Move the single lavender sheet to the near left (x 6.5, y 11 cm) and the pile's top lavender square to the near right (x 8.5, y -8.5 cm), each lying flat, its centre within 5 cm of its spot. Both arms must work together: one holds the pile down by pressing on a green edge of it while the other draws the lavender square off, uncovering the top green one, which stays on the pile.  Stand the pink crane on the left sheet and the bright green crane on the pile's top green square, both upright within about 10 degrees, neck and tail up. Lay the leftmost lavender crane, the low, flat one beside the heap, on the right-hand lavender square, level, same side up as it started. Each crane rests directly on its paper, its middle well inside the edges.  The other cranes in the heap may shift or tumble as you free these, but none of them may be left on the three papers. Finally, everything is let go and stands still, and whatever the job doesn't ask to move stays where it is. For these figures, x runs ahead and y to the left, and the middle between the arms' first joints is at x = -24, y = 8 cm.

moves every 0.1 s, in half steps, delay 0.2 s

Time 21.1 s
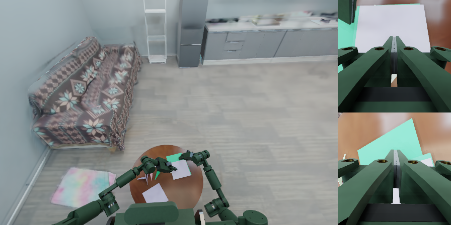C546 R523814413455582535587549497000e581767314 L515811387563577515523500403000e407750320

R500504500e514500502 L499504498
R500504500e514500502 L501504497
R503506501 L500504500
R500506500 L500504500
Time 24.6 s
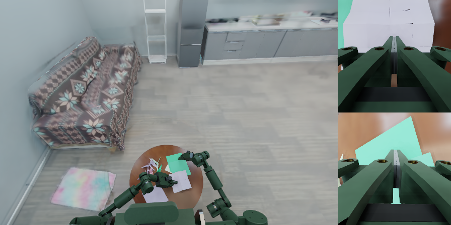C546 R523815413455582535587549497000e584767314 L515815361563576516523501403000e407770297

L499504471e518512464
L500502469
L498502470
L497504472
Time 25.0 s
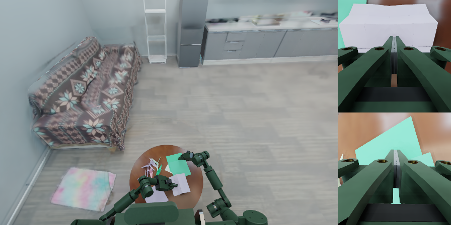C546 R523815413455582535587549497000e584767314 L515815355563576516523501403000e409772291

L497504472e513508467
L499504471e518508464
L501502470
L499502471
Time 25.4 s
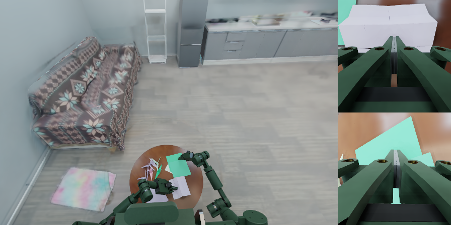C546 R523815413455582535587549497000e584767314 L514815350563576516523501403000e409774286

Re511498504 L497504472
Re511498504 L497504472e515506466
L498504474e520504463
L500502482
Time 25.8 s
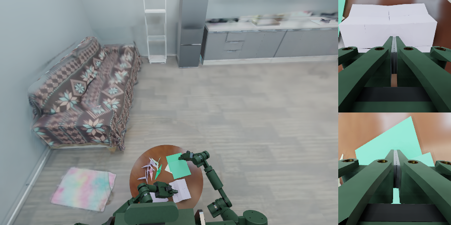C546 R523815413455582535587549497000e585767314 L514815344563576516523501403000e410776281

R502494499 L500498487
R502484499 L500492487
R500478500498500501514 L498484492498500501514e518496487
R498476501501500502509 L499478498500500500508e522494491
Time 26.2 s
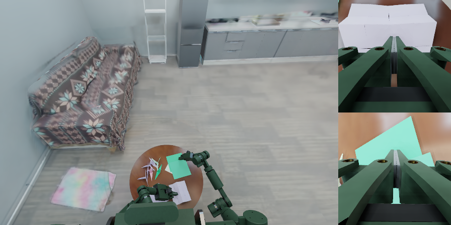C546 R523815413455582535587549497000e585767315 L514815341563576515523500403000e412776276

R499474503501500502517 L502474499500500500517
R501476502500500500508 L500474500500500500510
R501474502500500500516 L501472502500500500518
R500474500500500500512 L501474502500500500513
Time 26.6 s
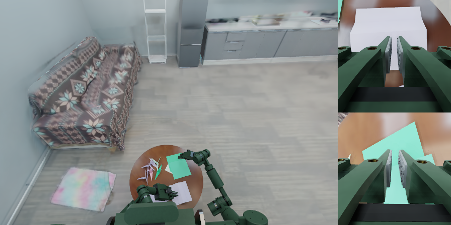C546 R523810413454582535587550497012e585765316 L514811340562577515523500403011e415775275

R500484500500500500508 L501484502502500499509
R500496500 L500496500
hold
hold
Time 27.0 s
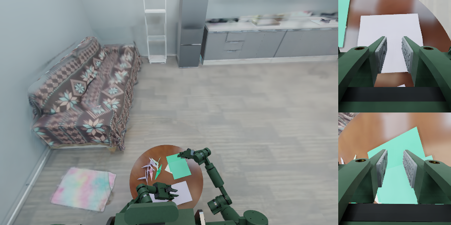C546 R523806413454582534587550497024e585764318 L514807340562577515523501403024e417775276

hold
hold
hold
hold
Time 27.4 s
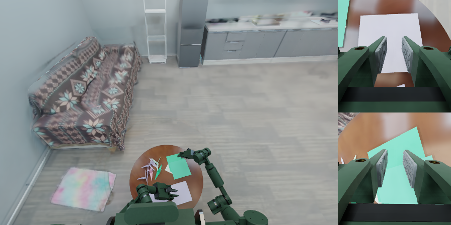C546 R523806413454582534587550497024e587764317 L514807340562577515523501403024e416775276

hold
R528496497e515502499
R597486488496502502500e555506493
R670470474493504504500e597506484
R713448457e625502472
R715432443504500500500e628496461
R680432440507498496500e608490460
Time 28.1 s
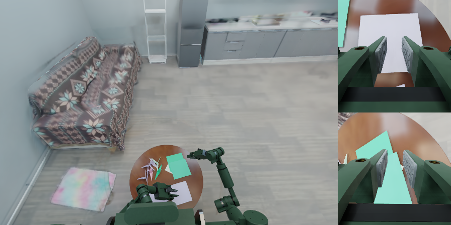C546 R549801408453582532586551495024e599765315 L514807340562577515523501403024e416775276

R615454457504500496500e567490474
R544480485e526496489
R508496498
hold
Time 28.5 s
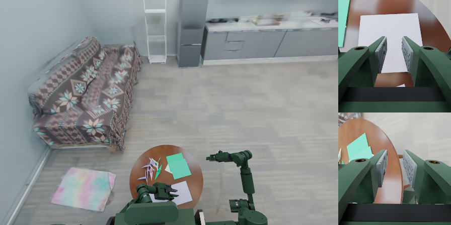C546 R580789398454582534587550497024e618764309 L514807340562577515523501403024e416775276

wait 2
L490504507498500501500e498500505
L459514525496500506500e491498518
L420524546496502511500e480498532
L386524563495504513500e470496544
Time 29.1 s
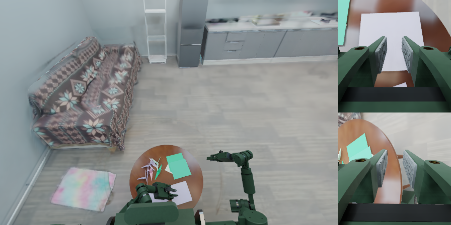C546 R580789398454582534587550497024e619763309 L512808341562578514523500403024e416775278

L362514572494504514500e465492555
L350494576495504512500e461488561
L348474572496504506500e458484563
L355456567501506502500e457480561
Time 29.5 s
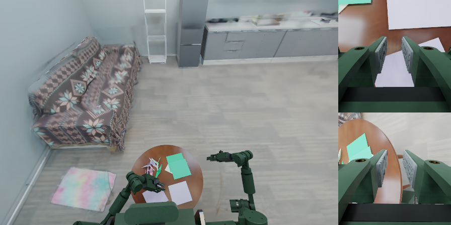C546 R580789398454582534587550497024e619763309 L485812354554584508519497402024e409773287

L365442557504508498500e459476558
L384434546504508494500e466474553
L408436534505508493500e473476545
L433448522506506495500e480482532
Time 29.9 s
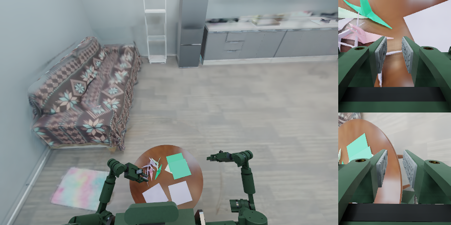C546 R580789398454582534587550497024e619763309 L455802366554584505514497401024e401769299

L461468512504502496500e486490518
L487488506e495496507
hold
hold
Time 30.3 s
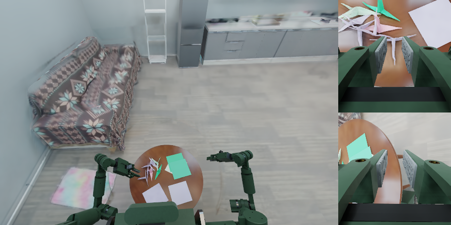C546 R580789398454582534587550497024e619763309 L443793370557582506510500401024e397766305

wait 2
L502510499
L503520501
L503524501
L504524498
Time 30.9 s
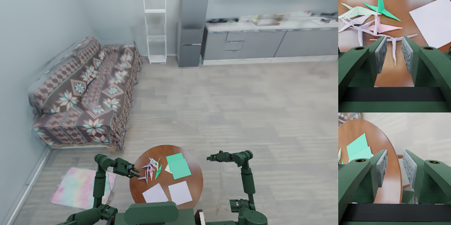C546 R580789398454582534587550497024e619763309 L443794370557582506510500401024e397766305

L504524498
L504526500
L504526500
L504524498
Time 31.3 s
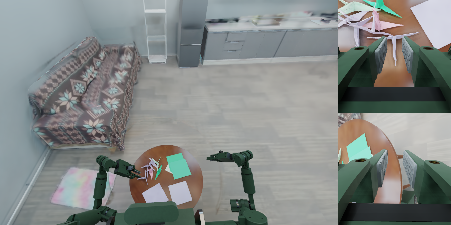C546 R580789398454582534587550497024e619763309 L444800371557582506510500401024e396768302

L504524498
L504524498
L504524498
L504524500
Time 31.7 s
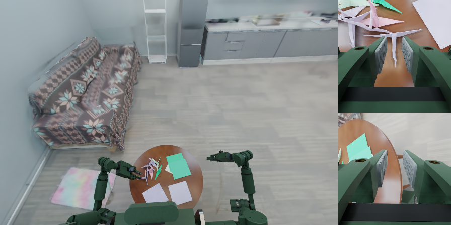C546 R580789398454582534587550497024e619763309 L445805371557582506510500401024e396769300

L504522500
L506522499
L507520501
L509518500
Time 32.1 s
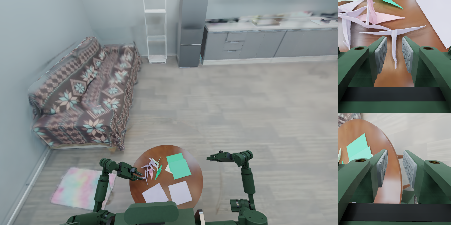C546 R580789398454582534587550497024e619763309 L446809371557582506510500401024e396771298

L509518500
L509518500
L505510497500502500495
L501502497500502500495
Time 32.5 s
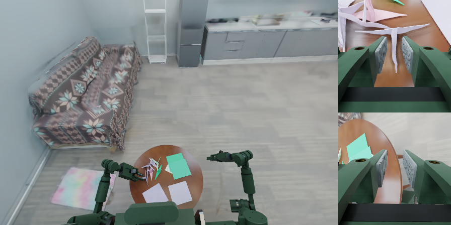C546 R580789398454582534587550497024e619763309 L448813371557582506510500401024e396771297

L500500500500500500495
L500502500500500500490
L500502500500500500490
L500500500500500500492
